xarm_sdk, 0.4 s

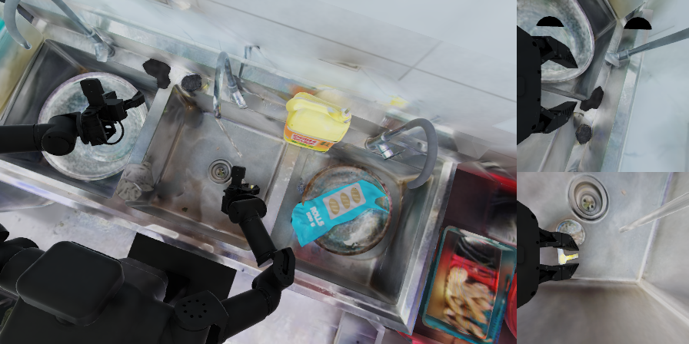R 397 -226 -207, 34 -15 -93, 12 -97 20, 34. L 545 291 113, 63 24 -74, 36 -93 0, 85. Camera 318 -288 1087, 12 4 -99, 34 -94 0
right.set_servo_cartesian([397.0, -225.9, -206.6, 167.7, -18.0, 10.8])
right.set_gripper_position(271)
left.set_servo_cartesian([544.6, 290.6, 113.1, 179.7, -42.2, 21.0])
left.set_gripper_position(667)

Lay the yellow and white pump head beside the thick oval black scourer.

right.set_servo_cartesian([396.7, -226.5, -218.2, 167.7, -18.0, 10.7])
right.set_gripper_position(264)
left.set_servo_cartesian([544.7, 290.9, 113.2, 179.7, -42.2, 21.0])
left.set_gripper_position(670)
